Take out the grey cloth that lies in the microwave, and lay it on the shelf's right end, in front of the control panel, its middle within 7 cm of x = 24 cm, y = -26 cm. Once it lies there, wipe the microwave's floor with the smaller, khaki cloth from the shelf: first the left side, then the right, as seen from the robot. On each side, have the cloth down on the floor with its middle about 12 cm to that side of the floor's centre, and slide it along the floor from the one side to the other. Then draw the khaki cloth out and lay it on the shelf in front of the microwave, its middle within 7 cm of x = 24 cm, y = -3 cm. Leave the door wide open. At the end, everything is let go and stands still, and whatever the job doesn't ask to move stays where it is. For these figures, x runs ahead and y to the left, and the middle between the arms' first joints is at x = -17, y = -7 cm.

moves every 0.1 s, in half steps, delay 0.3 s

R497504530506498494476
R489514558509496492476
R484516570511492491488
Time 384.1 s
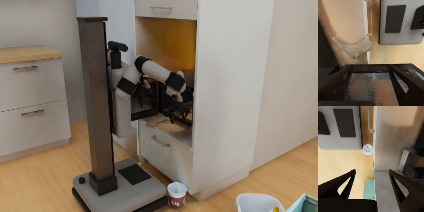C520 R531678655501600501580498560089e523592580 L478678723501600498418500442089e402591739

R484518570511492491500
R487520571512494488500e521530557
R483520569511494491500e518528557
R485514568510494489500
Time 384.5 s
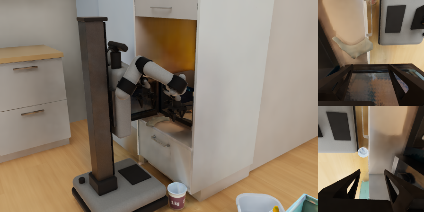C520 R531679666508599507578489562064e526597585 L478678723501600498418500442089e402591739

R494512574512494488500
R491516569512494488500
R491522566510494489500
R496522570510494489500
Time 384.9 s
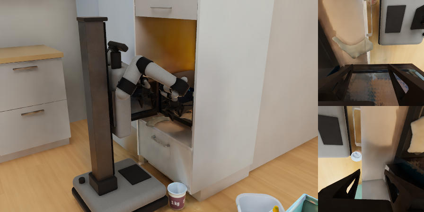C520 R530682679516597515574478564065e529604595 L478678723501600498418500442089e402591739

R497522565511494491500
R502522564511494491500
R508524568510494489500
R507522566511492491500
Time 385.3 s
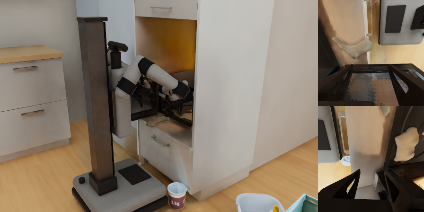C520 R531685693524594524569466564065e530611605 L478678723501600498418500442089e402591739

R507522569511492491500
R513524564511494491500
R511522561509494492500
R501514539505494497500
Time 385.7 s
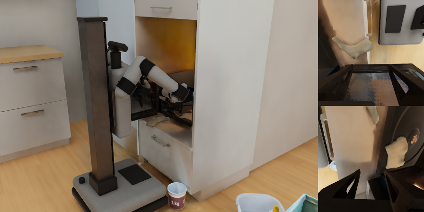C520 R534689705530590531563457564065e530617613 L478678723501600498418500442089e402591739

R499512533505496497500
R504512533507496496500
R503514531505496497500
R498514527503498498500
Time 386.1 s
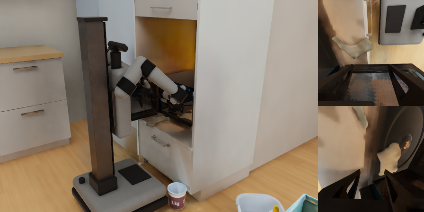C520 R537692715534587537558450564065e528621619 L478678723501600498418500442089e402591739

R498508524505498497500
R496508521
R496510516
R498508515502498499500
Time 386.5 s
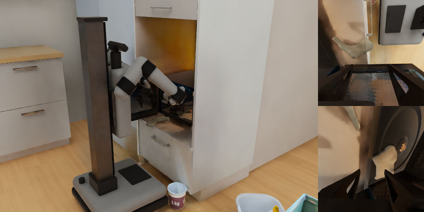C520 R539693720536584540556446563065e527623622 L478678723501600498418500442089e402591739

R495506515
R495506515503498498500
R497506514
R494506509
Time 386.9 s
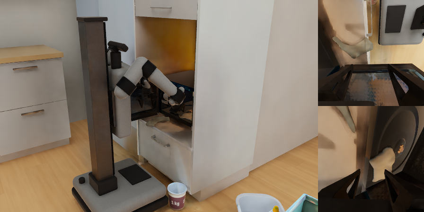C520 R540694722537583541555445563065e527624624 L478678723501600498418500442089e402591739

R494506506
R493504504
R493504504
R493504504
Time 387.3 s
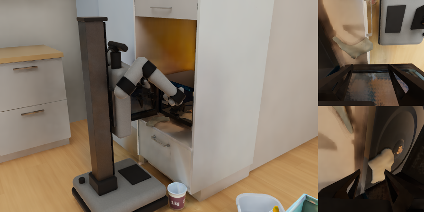C520 R541695724538582542554443563065e526625625 L478678723501600498418500442089e402591739

R493504504
R495504503
R497502502
hold
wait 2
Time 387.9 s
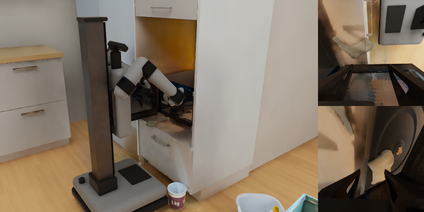C520 R540695724538582543554443562065e526626625 L478678723501600498418500442089e402591739

hold
R509526506
R518550515
R521554511
R512540512
R508524514
R506528506
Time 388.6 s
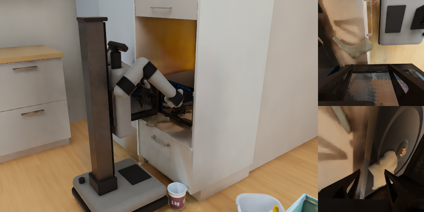C520 R543701726538583542554444563065e525628627 L478678723501600498418500442089e402591739

R492520491
R479518478
R500500500500500500500
R500500500
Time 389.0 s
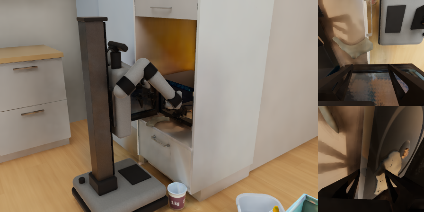C520 R545704729538581544553442562066e523631629 L478678723501600498418500442089e402591739

R503502493
R500502493
R501502495
R501500495
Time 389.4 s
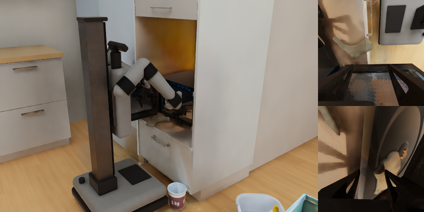C520 R544704730539580545552440561066e523631629 L478678723501600498418500442089e402591739

R489504486
R478508476
R472506473
R477506470
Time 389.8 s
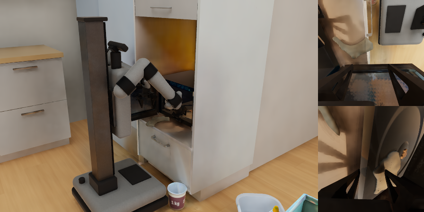C520 R544704729539580545552440561066e523631629 L478678723501600498418500442089e402591739

R477504470
R475504471
R485504479
R498498489508502490500
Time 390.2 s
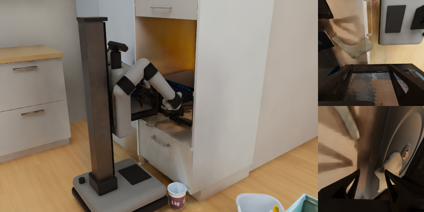C520 R538704726538581545552441561066e523632626 L478678723501600498418500442089e402591739

R504490495519502481500
R502492496524502478500
R508494498526502477500
R511496503524502478500
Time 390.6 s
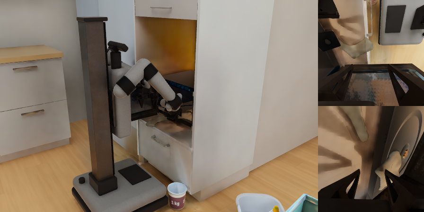C520 R536703724542577549550436558066e523634624 L478678723501600498418500442089e402591739

R509500504518502484500
R511500507515500486500
R511496510515500486500
R508498509516500488500
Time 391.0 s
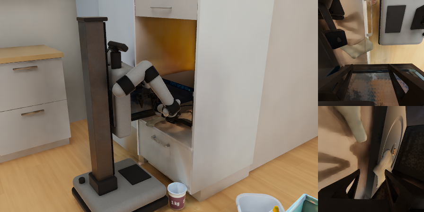C520 R536702724552560560539420546066e519640620 L478678723501600498418500442089e402591739

R505498511518500487500
R505498509513500490500
R500500504505500497500
R500496504e493510497
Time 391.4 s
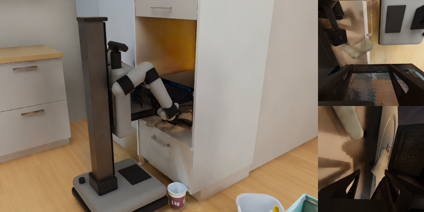C520 R538702725558548566531412536066e517644619 L478678723501600498418500442089e402591739

R502494503e495508496
hold
R497498502
hold
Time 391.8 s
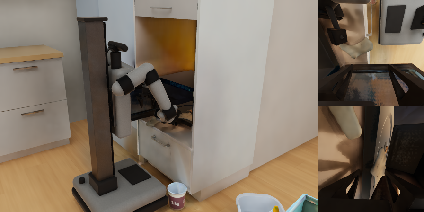C520 R539702726560543567527410533066e515647619 L478678723501600498418500442089e402591739

hold
hold
hold
hold
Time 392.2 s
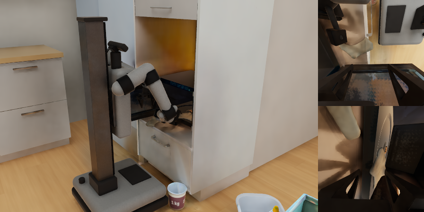C520 R539701726560543568528409532066e515647619 L478678723501600498418500442089e402591739

R500498504500500500460
R501494509500500500460
R501492509500500500460
R501492509502500499469
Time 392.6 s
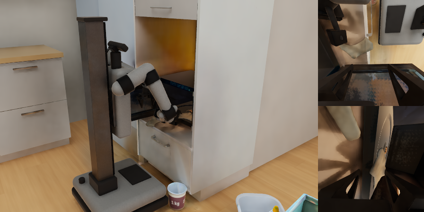C520 R539701726560543568528410533059e515647619 L478678723501600498418500442089e402591739

R503494505501500497484
R502496503499500498489
R504496502499500498489
R504496502501500497489e495508499
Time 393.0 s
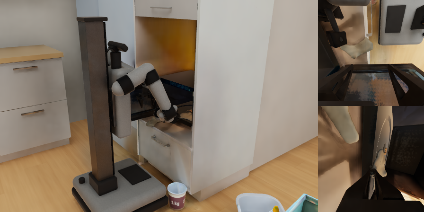C520 R538701727559543568528410533011e515647620 L478678723501600498418500442089e402591739

R504496502e493508497
R503498501
hold
R503496501
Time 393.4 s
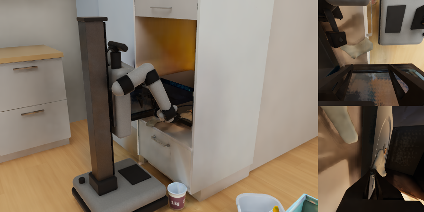C520 R538701727559543568527410533011e515647620 L478678723501600498418500442089e402591739

R503498501
hold
R482490478498502501490
R461482458498502504490
R452482448
R471496433494500501490
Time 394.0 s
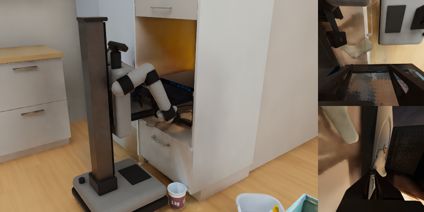C520 R538700727560543568528410533011e515648619 L478678723501600498418500442089e402591739

R484498423494502501490
R488500423494502501490
R495502423
R500504420
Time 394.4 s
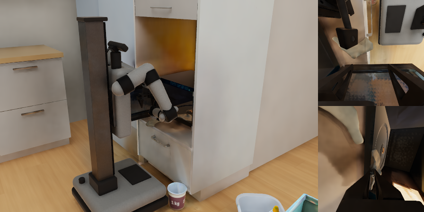C520 R529695718558544568530410533011e516645611 L478678723501600498418500442089e402591739

R504508418496504500490e494488429
R507518416494504501490e490488426
R509524415493502504490
R516520422
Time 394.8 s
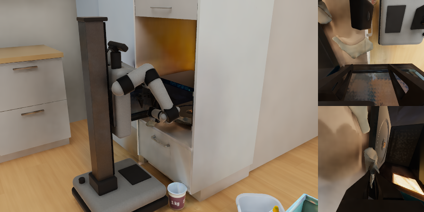C520 R528693705558545568530411534011e518642600 L478678723501600498418500442089e402591739

R524518427496500500490
R526524428495500503490
R528528427493502504490e485480441
R526530435495502503490e482486448
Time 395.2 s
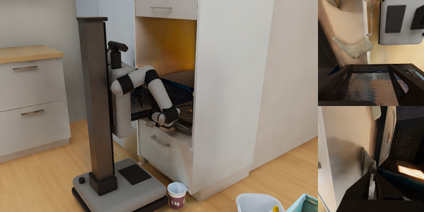C520 R530697690557548566531412536011e516638587 L478678723501600498418500442089e402591739

R512534443493500504490
R509532450493500504490
R511524460495500503490
R513516471
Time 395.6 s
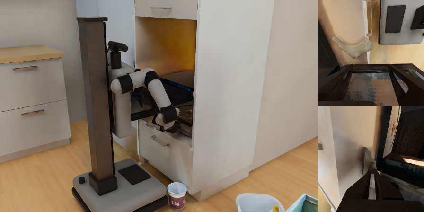C520 R536700678557550565532413538011e515633578 L478678723501600498418500442089e402591739

R510516475497502502490e489502481
R507518477e486506481
R498520478495500503490
R497518483495500503490
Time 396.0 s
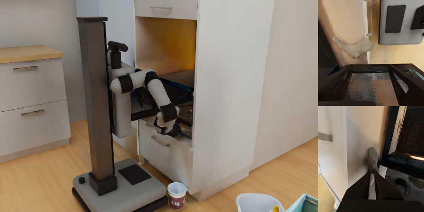C520 R538704672556553564534415540011e514631575 L478678723501600498418500442089e402591739

R501514486
R501514486495500503490
R501514483
R503516482e492502486
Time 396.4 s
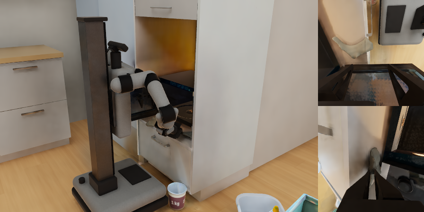C520 R539705670556553563535415540011e513631572 L478678723501600498418500442089e402591739

R502514485e489506486
R494510490
R491506496
R495504496
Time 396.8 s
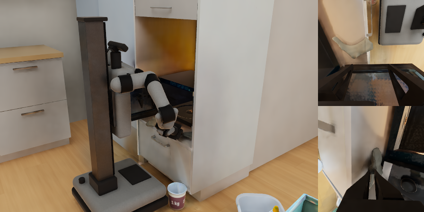C520 R541707668556555562536416542011e512631572 L478678723501600498418500442089e402591739

R495504496
R495504496
R496504498
hold
hold
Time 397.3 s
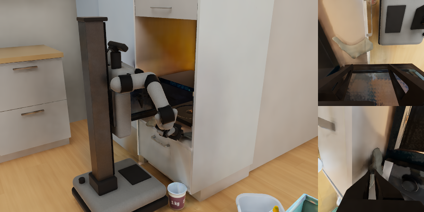C520 R540707668556555562536416542011e512632571 L478678723501600498418500442089e402591739

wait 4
R502498499500500500532
R502496499501500502532
R493496493501500502525
R489494486500500500506
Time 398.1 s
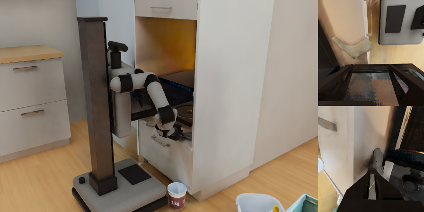C520 R540708667556555562536417542014e511631571 L478678723501600498418500442089e402591739

R474490469498500501500
R466484460497500502500
R472484458494502501500
R492490475
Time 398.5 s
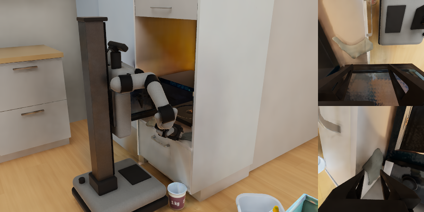C520 R537707666554556563536417543041e511629569 L478678723501600498418500442089e402591739

R494462483490502506500
R489434478483502515500
R501446486488502507500
R517480490493502497500
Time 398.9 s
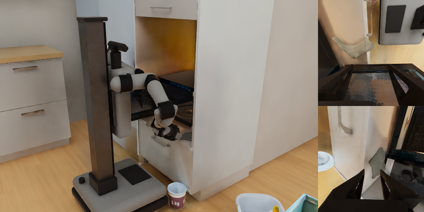C520 R531704659552561560539420546041e512623567 L478678723501600498418500442089e402591739

R508504490
R505502497
R505502497
R505502497
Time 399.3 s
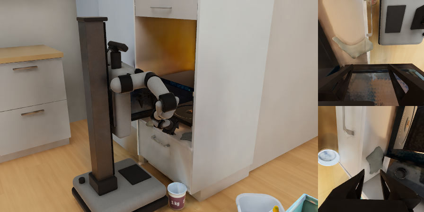C520 R530696658549567556543426551041e513613565 L478678723501600498418500442089e402591739

R505502497
hold
hold
hold
L499502498e500500500
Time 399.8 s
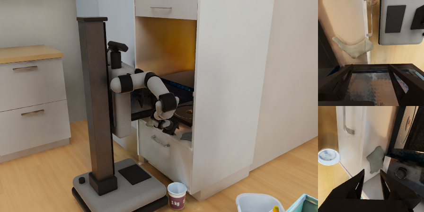C520 R530696657549567556543426551041e513613565 L478678723501600498418500442089e402591739

L500504496498500501500e503500501
L501510490494498501500e507502500
L502514485491496501500e511502503
L505516481491496501500e513502502
L506520475489496502500e518504503
L507522473487496501500e521504504
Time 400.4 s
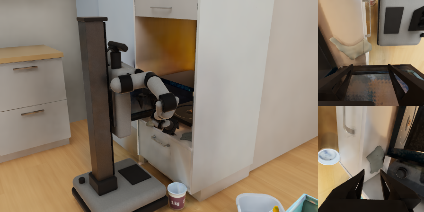C520 R530696657549567556543426551041e513613565 L478679722500600495419497441089e403592739

L507524470485494502500e523502503
L508524467485492502500e527502502
L510522466487490501500e529500501
L510522466485488502500e531500500
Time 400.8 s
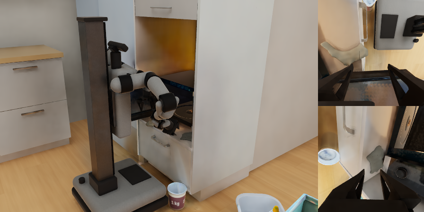C520 R530696657549567556543426551041e513613565 L478684717498599486422489438089e407592739

L512522469486486504500e533500501
L513520471488484503500e537498499
L515520470488482503500e538496498
L516518476491480505500e540496497
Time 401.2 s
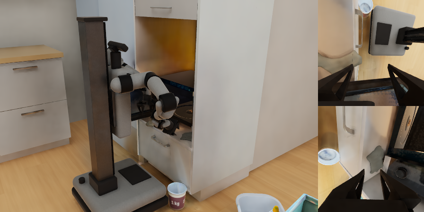C520 R530696657549567556543426551041e513613565 L478689709496597474428479433089e412593740

L519518486494476506500e542496496
L520516488496476505500e542492493
L520516497499474505500e541490491
L523514503503472505500e543490490
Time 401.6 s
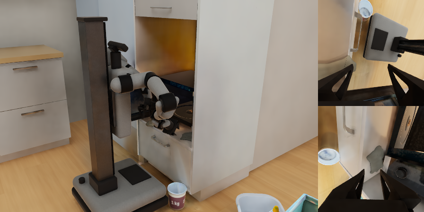C520 R530696657549567556543426551041e513613565 L480694704496594466441470425089e420592739

L526514512506472506500e544490487
L525512518509472506500e544488487
L527510526511470507500e543486486
L528508530513470506500e542486484
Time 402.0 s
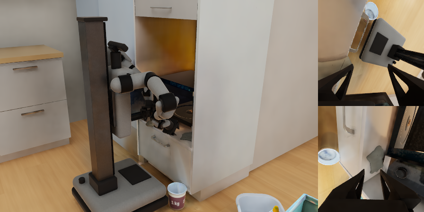C520 R530696657549567556543426551041e513613565 L482697703498593464459467415089e428590737

L529506536516470504500e539486483
L528502542518472506500e536486483
L528500546519472505500e535486481
L529496548521472504500e532484480
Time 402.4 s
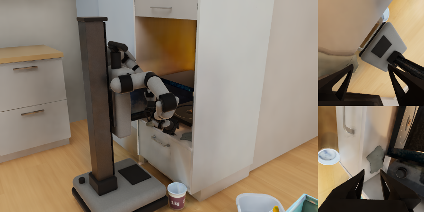C520 R530696657549567556543426551041e513613565 L486700708499596471481471406089e436588735

L525494545519474505500e531486481
L527492544518478503500e528486481
L525490545519480500500e525486483
L521488541517480501500e521488485
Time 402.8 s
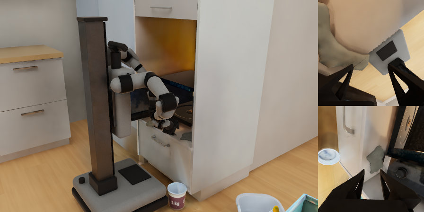C520 R530696657549567556543426551041e513613565 L490700717499598483503483402089e443586731

L518488538515482502500e518490487
L518488533514486501500e516492488
L516490526512490500500e513492490
L512492520509492499500e509494492
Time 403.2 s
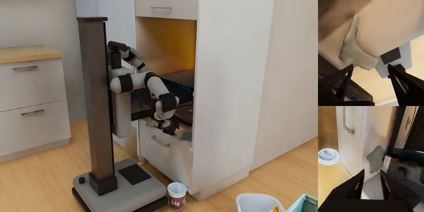C520 R530696657549567556543426551041e513613565 L494698725499600494518494402089e447583728

L508494514506494499500e506496494
L503496510e502496496
L502498508
L503498505
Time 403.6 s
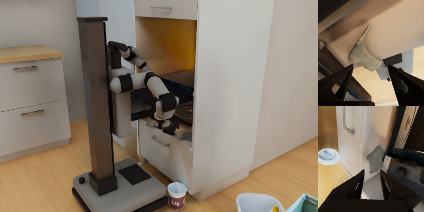C520 R530696657549567556543426551041e513613565 L496697729498600500525500403089e449582726

L505498504
L505498504
L502498503
hold
hold
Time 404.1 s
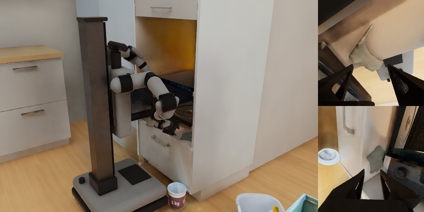C520 R530696657549567556543426551041e513613565 L496697729499600500526501403089e450582726

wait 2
L501528495500498500500
L504554488500494500500
L500564484
L496558482
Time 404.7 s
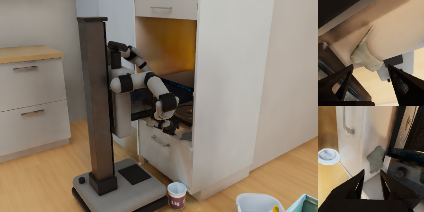C520 R530696657549567556543426551041e513613565 L497697730499600502526502404089e450583726

L500540493
L500532496
L500526496
L498526497e499526505
